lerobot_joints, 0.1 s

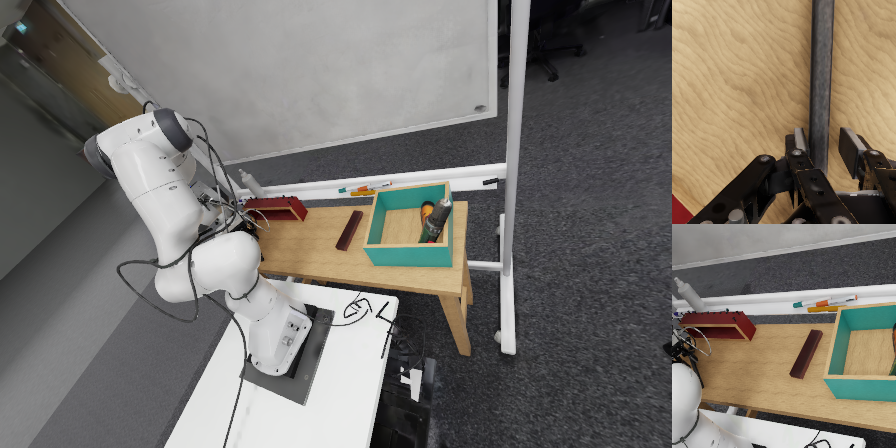R joints 28 30 22 -128 -26 145 23, 304 376 -30, -7 -16 -98, -74 67 -6, 32. Camera -149 -564 700, 51 51 -69, 30 -86 -41
{"j1.pos": 28.1, "j2.pos": 30.2, "j3.pos": 21.7, "j4.pos": -128.5, "j5.pos": -25.9, "j6.pos": 145.3, "j7.pos": 22.6, "grip.pos": 36}

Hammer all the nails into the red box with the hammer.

{"j1.pos": 26.1, "j2.pos": 27.7, "j3.pos": 20.6, "j4.pos": -135.4, "j5.pos": -28.7, "j6.pos": 158.0, "j7.pos": 23.0, "grip.pos": 36}
